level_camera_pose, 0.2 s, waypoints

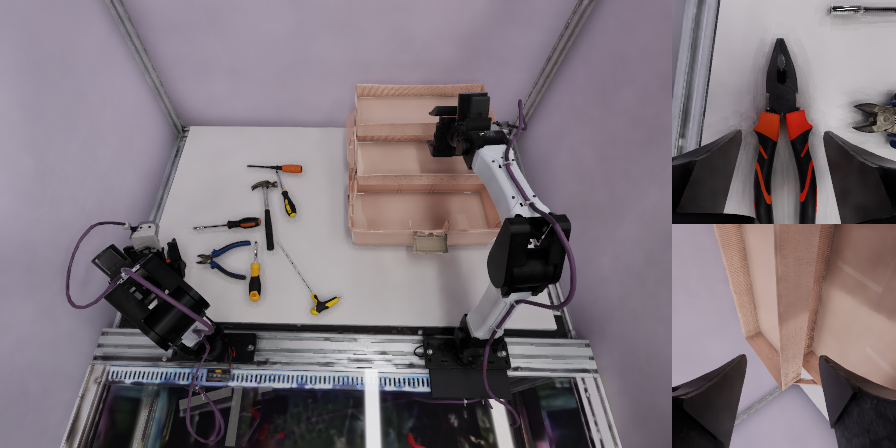R 243 681 703, 1 59 81, 0 81 -59, 66. L -470 910 429, -5 65 76, 99 -3 9, 77. Camera 944, -1 85 52, 100 1 0
R561670426501559581500581441066 L383728357495565576599497509077

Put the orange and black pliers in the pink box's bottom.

L382733357491565575599499513078
